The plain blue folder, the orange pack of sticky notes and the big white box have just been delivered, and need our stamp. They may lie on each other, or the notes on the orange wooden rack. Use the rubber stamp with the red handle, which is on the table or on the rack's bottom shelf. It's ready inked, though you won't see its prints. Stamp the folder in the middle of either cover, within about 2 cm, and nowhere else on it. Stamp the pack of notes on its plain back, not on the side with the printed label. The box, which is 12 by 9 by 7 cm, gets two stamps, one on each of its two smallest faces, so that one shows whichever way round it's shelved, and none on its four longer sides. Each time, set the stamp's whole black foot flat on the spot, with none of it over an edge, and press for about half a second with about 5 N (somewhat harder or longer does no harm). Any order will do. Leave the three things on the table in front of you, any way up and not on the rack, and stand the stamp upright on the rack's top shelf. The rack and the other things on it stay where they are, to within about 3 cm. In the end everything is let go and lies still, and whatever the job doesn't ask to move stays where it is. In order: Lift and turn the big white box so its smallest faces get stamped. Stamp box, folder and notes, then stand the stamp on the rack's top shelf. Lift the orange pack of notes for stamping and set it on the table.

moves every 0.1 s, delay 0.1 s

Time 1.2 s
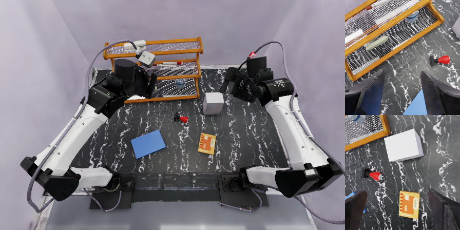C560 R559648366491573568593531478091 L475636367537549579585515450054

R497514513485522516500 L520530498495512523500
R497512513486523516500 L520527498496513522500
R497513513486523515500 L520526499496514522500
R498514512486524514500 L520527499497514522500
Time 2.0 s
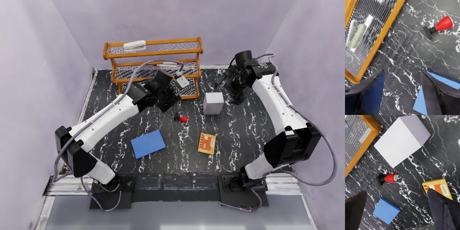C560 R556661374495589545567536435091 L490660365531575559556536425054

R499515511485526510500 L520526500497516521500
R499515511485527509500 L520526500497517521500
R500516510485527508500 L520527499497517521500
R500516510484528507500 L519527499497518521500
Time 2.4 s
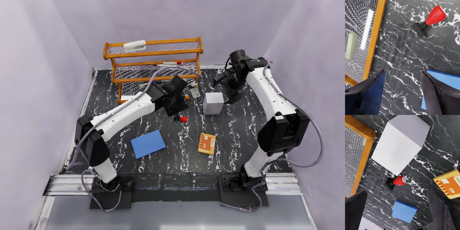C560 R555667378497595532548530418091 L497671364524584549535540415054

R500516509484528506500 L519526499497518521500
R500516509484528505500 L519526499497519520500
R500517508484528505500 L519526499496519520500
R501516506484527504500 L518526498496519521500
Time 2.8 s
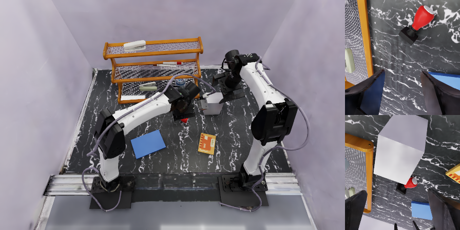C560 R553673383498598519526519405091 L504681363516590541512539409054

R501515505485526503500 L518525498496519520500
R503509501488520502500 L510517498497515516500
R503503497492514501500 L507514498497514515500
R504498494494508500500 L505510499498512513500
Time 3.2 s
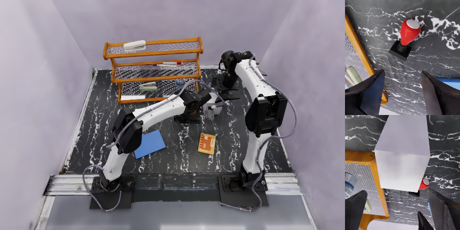C560 R552678386498599510508510401091 L510690363508594534492535407054

R504495495496506500500 L508509500499512512500
R504495496497504500500 L506510498499510511500
R504498496497503500500 L503509497498509511500
R504500496497503499500 L502505499499508509500
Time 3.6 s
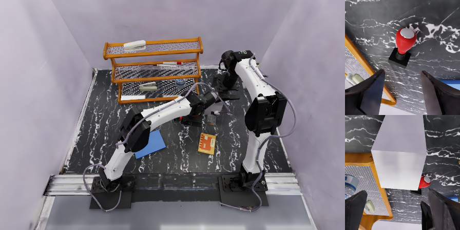C560 R553676385498600509505509401091 L513695363504595532481532407054

R503500497 L502503500499507508500
R501500499 L502503499499507508500
L503504498499507508500
L502504498499506508500
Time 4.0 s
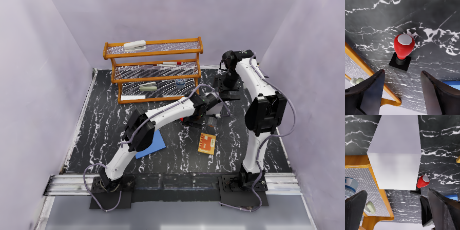C560 R553676384498600506503506400091 L515697363501595531475530408054

L500503498499505508500
L499500498500504506500
L497497499500503505500
L497496499500503504500
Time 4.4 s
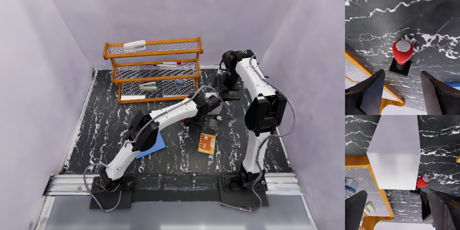C560 R553676384499600506503506400091 L516699363499595530471528408054

L497496499500502504500
L497496499500502504500
L498497499501501503500
L498499498
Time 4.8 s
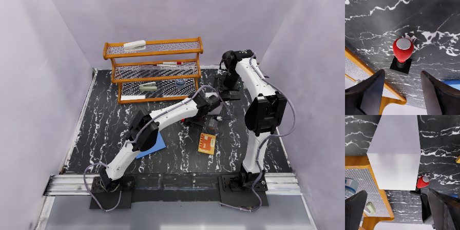C560 R553676384499600506503506400091 L516697363498595530469528409054

L498500499
hold
hold
hold
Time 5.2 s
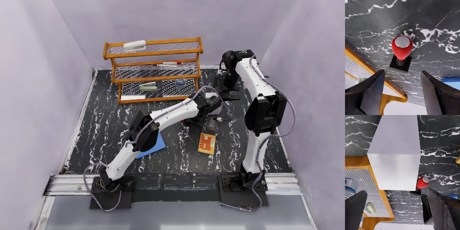C560 R553676384499600506503506400091 L515697362496595530468528409054

hold
R500512501498499500500 L500508503
R501523501496500500500 L500514505
R502534501493500499500 L500520507
R502540500492500499500 L501523507
R502534499493500499500 L501521506
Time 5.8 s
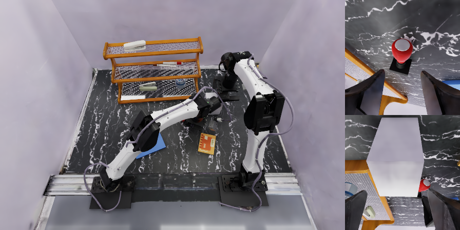C560 R553683385500600502503502400091 L516700363496595530468527409054

R502529498496500500500 L500518507
R502522497 L500516508
R502521496 L499515508
R502517497 L498515508
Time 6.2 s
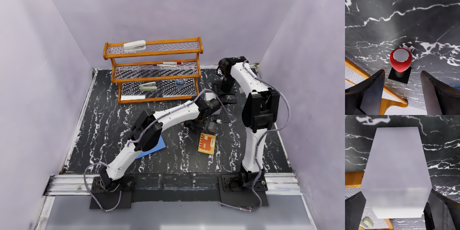C560 R553691385500600499503499400091 L516704364496595530467528410054

R502510499 L498513506
R502505499 L498512506500499500500
R502503497 L498513506
R502503496 L498514506
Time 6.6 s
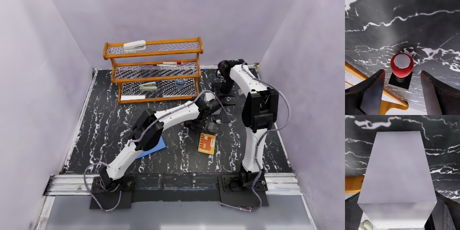C560 R553693386500600501503501400091 L516706364496595530467527410054

R502503495 L498514507
R502501495 L497513507
R502499497 L497511506
R501497498 L497509505
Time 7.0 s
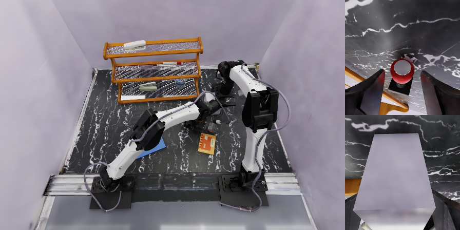C560 R554694385500600499502499400091 L517709365496595530467528410054

R500496499 L497507504
R499496499 L497506503
R499496500 L497505503
R499496500 L497505503
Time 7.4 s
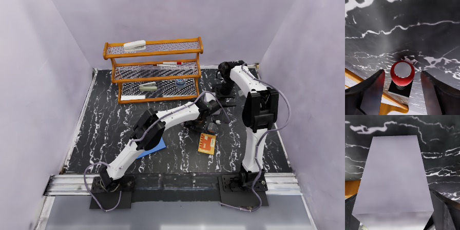C560 R554695385500600498502498400091 L517709366496595531468528410054

R499495500 L497504503
R499495500 L498502502
R499496500
R499497500
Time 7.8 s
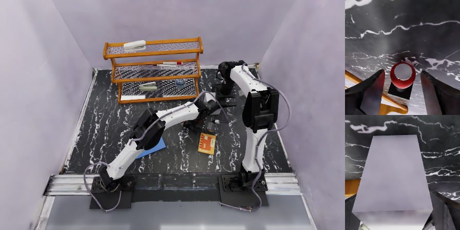C560 R554694385500600499503499400091 L516710366496595530468528409054

hold
hold
hold
R500501500499500499460 L501499500500500500460
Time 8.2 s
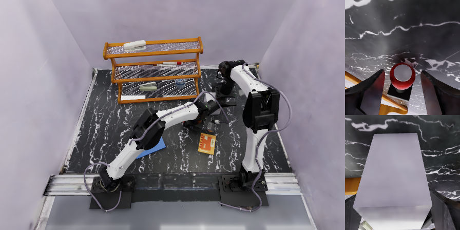C560 R554693385500600500503500400091 L516711366496595530468528409054

R500501500499500499460 L501499500500500500460
R500501500499500499460 L501499500500500500460
R500501500499500499460 L501499500500500500466
R500501500499500499460 L501499500500500500466
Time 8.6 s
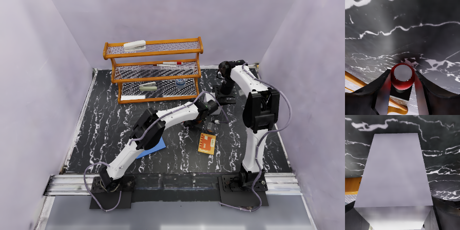C560 R554693385500600500503500400066 L516711366496595531468528409035

R500501500499500500460 L501499500500500500466
hold
R500502502
R500502502
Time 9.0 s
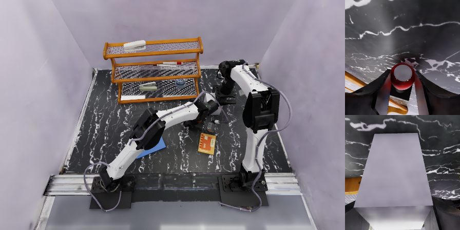C560 R554693385500600499503499400066 L516711366496595530468528409035

R500503502
R500504501 L501485498
R500504500 L500471497
R500503500 L499457497500496497490
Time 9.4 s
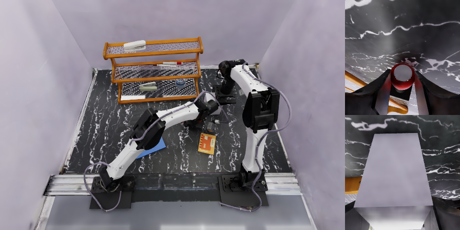C560 R554693385500600499503499400066 L516709367495595530468527409035

L496450496500492494490
L494457495500491494490
L491462495499487490490
L489464497499482485490
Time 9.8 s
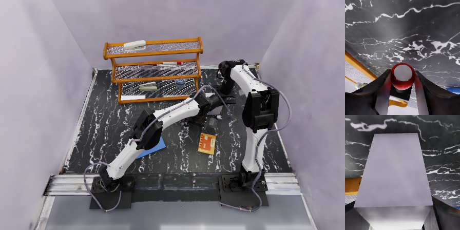C560 R554693385500600499503499400066 L516701366496595530473528408035

L489465500499478481490
L487467502499476478490
L490472502499475477490
L493477502499476476490
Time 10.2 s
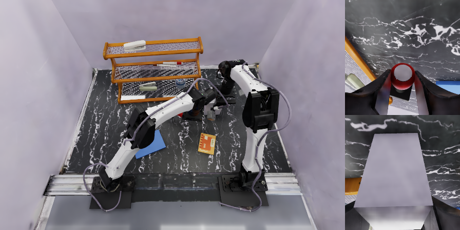C560 R554693385500600499503499400066 L510694367502596528496528404035

L496478503499476476490
L497477503499476475490
L498476505499476474490
L498475505499476474490
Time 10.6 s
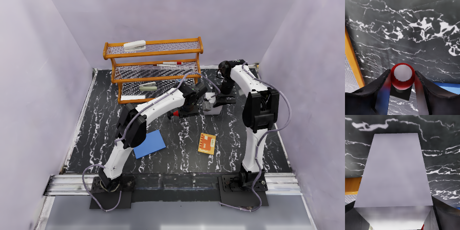C560 R554693385500600499503499400066 L506692368511595528522525406035

L498474505499476473490
L499474505499476473490
L499474505499477473490
L500474506499477473490
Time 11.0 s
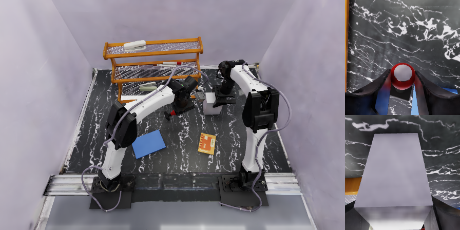C560 R554693385500600500503500400066 L502688369521593529547517413035

L500474506499478473490
L500474506498478472490
R500487499 L500473506498478472490
R500474499 L500472507498479471490
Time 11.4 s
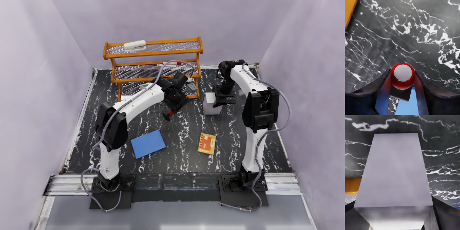C560 R554693385500600500503500400066 L499685371531590532567504425035

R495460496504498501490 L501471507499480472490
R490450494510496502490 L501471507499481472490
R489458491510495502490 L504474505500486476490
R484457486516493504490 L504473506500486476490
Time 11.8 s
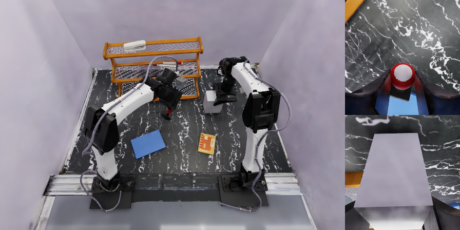C560 R554687384500600501504501400066 L495682372540585536579488440035

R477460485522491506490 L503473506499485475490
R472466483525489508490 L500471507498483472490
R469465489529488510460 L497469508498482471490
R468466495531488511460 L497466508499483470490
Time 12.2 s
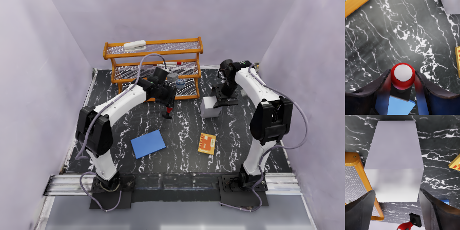C560 R549680375494599515512516402029 L492679374547579539585472456035

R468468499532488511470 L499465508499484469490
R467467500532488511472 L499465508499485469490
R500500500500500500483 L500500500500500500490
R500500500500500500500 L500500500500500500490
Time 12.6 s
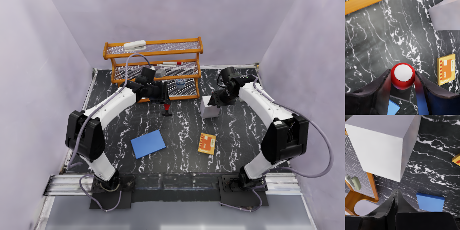C560 R543676369485593534519536409000 L488676376553572545585454473035

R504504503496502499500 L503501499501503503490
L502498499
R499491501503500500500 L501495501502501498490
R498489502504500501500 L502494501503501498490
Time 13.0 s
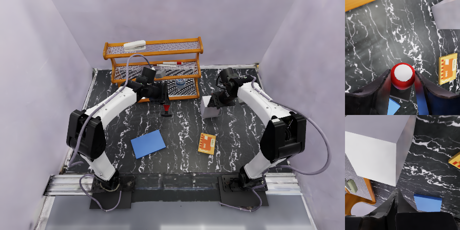C560 R544680369487595527519530406000 L489677375551575542586458471035

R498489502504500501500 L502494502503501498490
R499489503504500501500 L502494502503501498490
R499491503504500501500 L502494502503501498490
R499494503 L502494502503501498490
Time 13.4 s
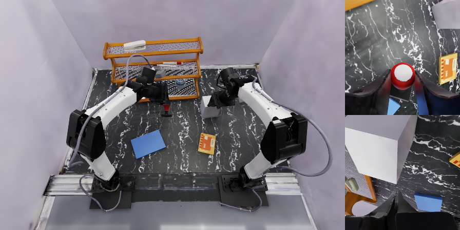C560 R544678369486595529518532407000 L489677375551575542586458471035

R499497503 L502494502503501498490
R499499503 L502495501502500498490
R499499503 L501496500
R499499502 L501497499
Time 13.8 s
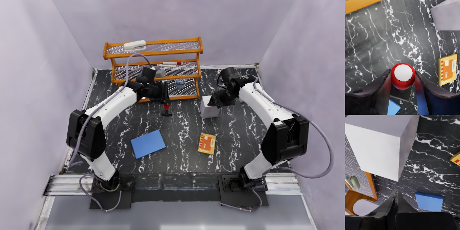C560 R544678370486594531518533407000 L489677376552573544585458470035

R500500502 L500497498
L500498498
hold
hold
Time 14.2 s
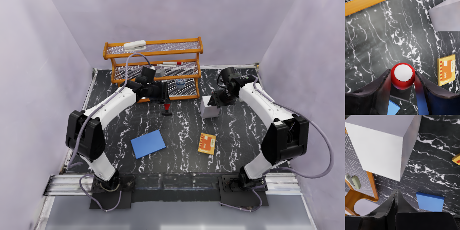C560 R544677370486594531518534408000 L489676375553573544585457469035

L500502499
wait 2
R503501504496501498540 L495502493502498504490
R507500509492503497540 L491503487504495507490
R512501517486505494540 L484504478508491512490
R518505520481507492540 L481501475513488516490
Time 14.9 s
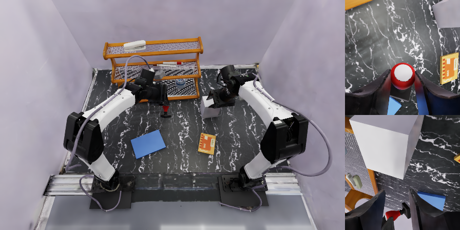C560 R543675374487594530518532407040 L487678371548575546587461471035

R522510517477508491540 L479500474517486517490
R524512510475508491538 L476501476519483517490
R519511499479506493516 L472502479521481516490
R514510490484504494509 L471502481523480515490
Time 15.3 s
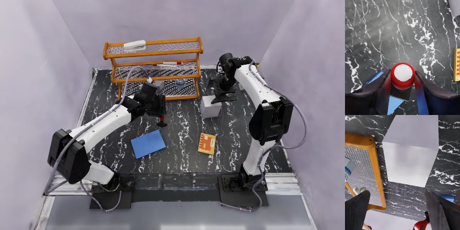C560 R548675384494598517514518403090 L482678358534573559594478474035

R510509483488503496500 L470501483525479513490
R507506485491502497500 L470499484527478511490
R505505491494502498500 L470497485528478508490
R505504494495502498500 L470495485529478506490
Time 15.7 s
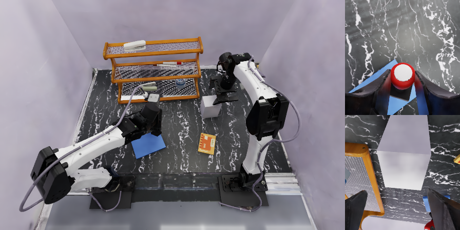C560 R549676381496599510513511401091 L476681348519562576598493481035

R504504496496502498500 L469493484530478503490
R503504498497502499500 L469492484531477502490
R502504499 L469492483531477499490
R501503500 L469492483531477498490
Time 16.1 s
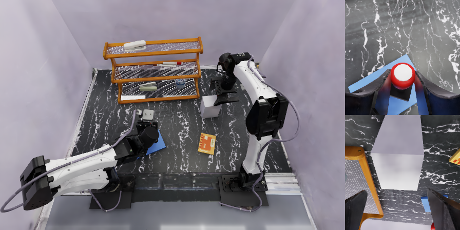C560 R550677380498600507512507401091 L470683339509541591600498491035

L471499488527480497490
L475503494522482497490
L479505499517484498490
L485504501513487498490
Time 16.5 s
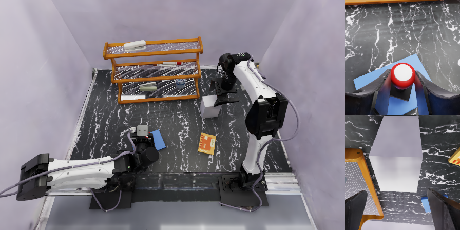C560 R550677380498600507511507401091 L465686334501523597600494501035

L490505502510491500490
L490507502507493501490
L492506502506494502490
L493504502505494503490
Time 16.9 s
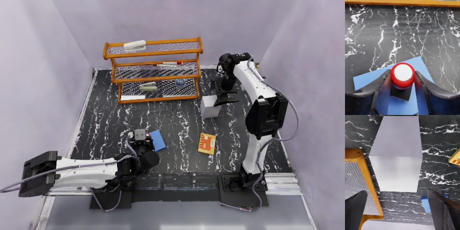C560 R550677380498600507511507401091 L464689334498519598600491504035

L493505502505494504490
L492507501504495504490
L492505501504495504490
L492502501504495504490
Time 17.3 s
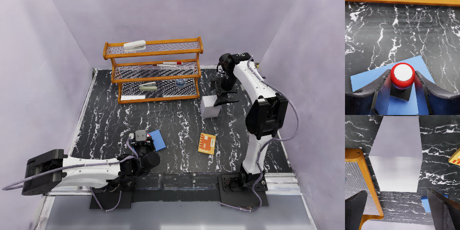C560 R550677380498600507511507401091 L464692335497519598600492505035

L493499501504495503490
L492498501504495504490
L492498501504496504490
L491498501504496505490
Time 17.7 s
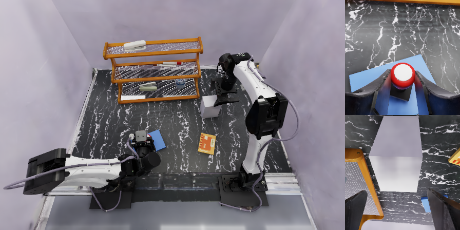C560 R550677380498600507511507401091 L464691335497519598599491505035

L492498500504496505490
L493499500503497505490
L495499500502498504490
L497499500
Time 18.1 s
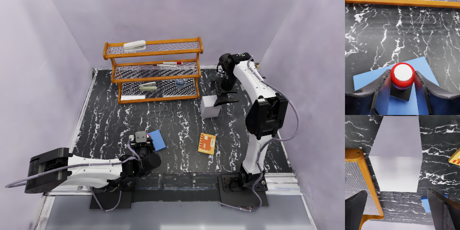C560 R550677380498600507511507401091 L463691335493516599599494508035

L498499500
hold
hold
hold
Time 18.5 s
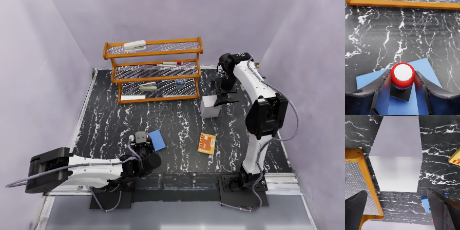C560 R550677380498600507511507401091 L462691335492515599599495509035

hold
R500511500498499499500 L501503498
R500522500495499498500 L501506497499500499490
R500533500493500498500 L500511496497501501490
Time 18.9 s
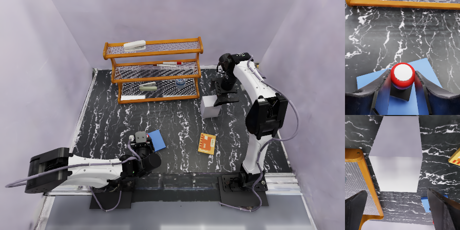C560 R550678380498600506511506401091 L462691335493515599600495508035

R500538499493500497500 L499513496496502502490
R501533498494499498500 L499512497496502502490
R501527497496499498500 L500514496495503504490
R501522498 L499516495494504505490
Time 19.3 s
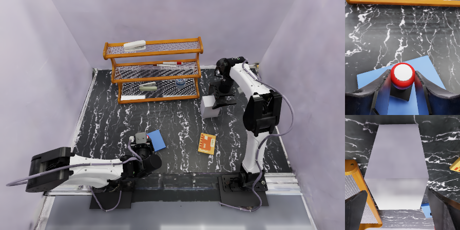C560 R550687381499600501511501401091 L462692334492515599600495508035

R501521496 L499518495493504505490
R501520496 L499518495493505505490
R501519496 L499520494492505506490
R501514497 L498522493491506507490
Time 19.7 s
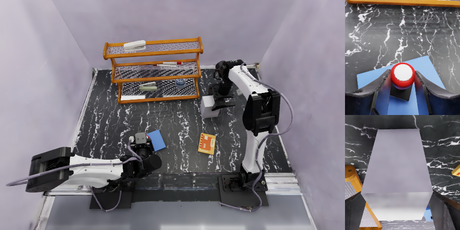C560 R550691381499600501511501401091 L462692334492515599600495509035

R501511496 L497525492490507508490
R501509496 L497527492489507509490
R501508495 L497527492489507509490
R501508494498499498500 L496527492489507509490
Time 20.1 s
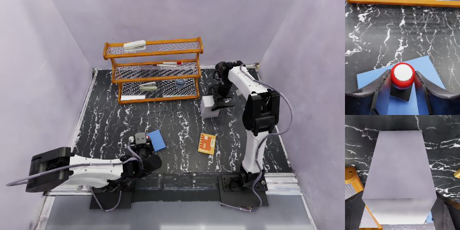C560 R550691382499600501511501401091 L462692334492515599599495509035

R501508494497499498500 L497526492490507509490
R501508494 L497526492490507509490
R500505496 L497527492489507509490
R500502497 L497526492490507509490
